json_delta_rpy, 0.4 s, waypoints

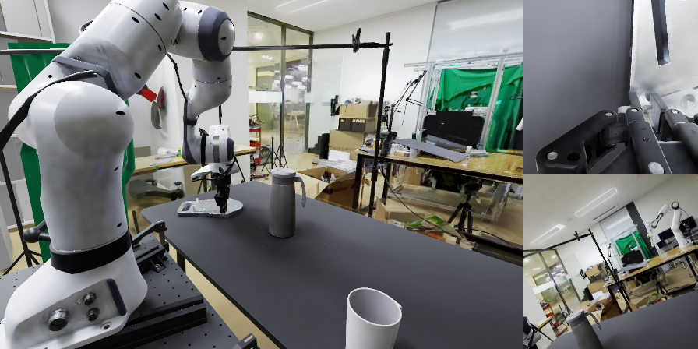R 467 341 36, 0 0 -100, 74 67 0, 12. Camera -21 -492 456, 62 74 -27, 77 -64 0

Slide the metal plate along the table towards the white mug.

{"arm": {"position": {"x": 0.8, "y": 1.6, "z": 0.0}, "rotation": {"roll": 0.1, "pitch": -0.1, "yaw": 0.0}, "grip": 0.03}}
